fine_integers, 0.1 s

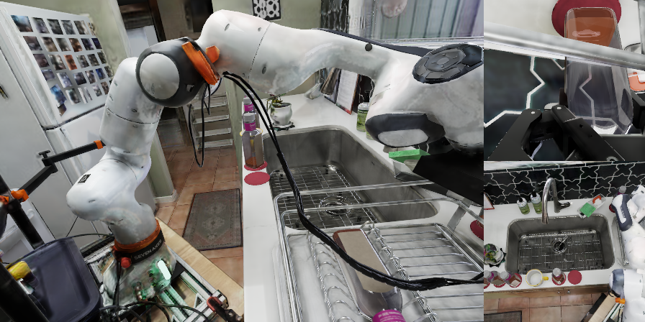R 489 -692 368, 56 -37 -74, 54 84 -1, 59. Camera -119 -617 675, 60 67 -44, 70 -71 -13
48941,-69225,36762,6709,23285,-2736,5934

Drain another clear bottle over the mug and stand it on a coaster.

48909,-69361,36554,6689,23156,-2619,1956
